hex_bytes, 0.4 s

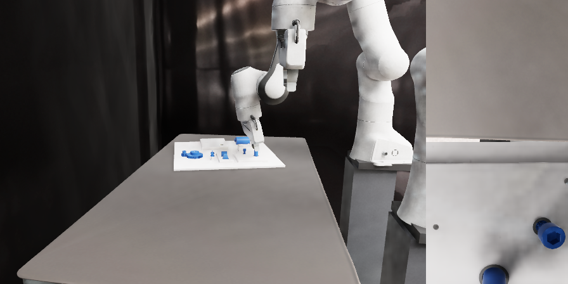R 155 325 1268, 21 98 2, -10 0 100, 22. L 166 59 781, -1 100 2, 12 -2 99, 78. Camera 374, 0 23 97, 100 0 0

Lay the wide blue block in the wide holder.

7E37FF774800800800AF0800800800800800800000
